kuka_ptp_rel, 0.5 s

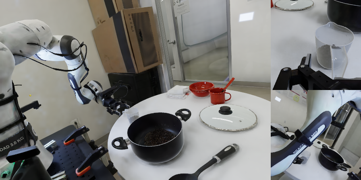R joints 38 73 12 -77 -62 87 -23, 495 227 74, 23 -91 -35, -97 -25 1, 88. Camera 119 -521 470, 52 79 -31, 76 -60 -24

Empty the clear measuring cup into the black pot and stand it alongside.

PTP_REL {A1 0.03, A2 -0.28, A3 -0.14, A4 -0.38, A5 0.09, A6 0.42, A7 0.24}
